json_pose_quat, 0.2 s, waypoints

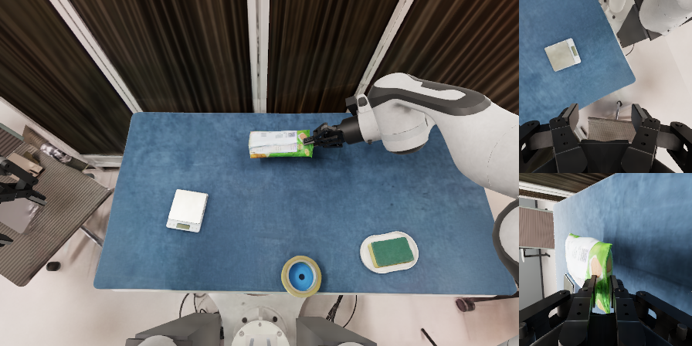R 608 -152 102, 0 82 -57, 4 -57 -82, 15. L 281 358 432, 0 0 -100, -89 46 0, 60. Camera 194 -12 846, 38 2 -92, 3 -100 0
{"right": {"position": [0.608, -0.152, 0.102], "rotation": [0.464, -0.886, -0.016, -0.008], "gripper": 0.015}, "left": {"position": [0.281, 0.358, 0.432], "rotation": [0.000, 0.520, -0.854, 0.000], "gripper": 0.060}}

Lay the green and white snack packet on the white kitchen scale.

{"right": {"position": [0.552, -0.079, 0.113], "rotation": [0.473, -0.880, -0.035, 0.023], "gripper": 0.000}}
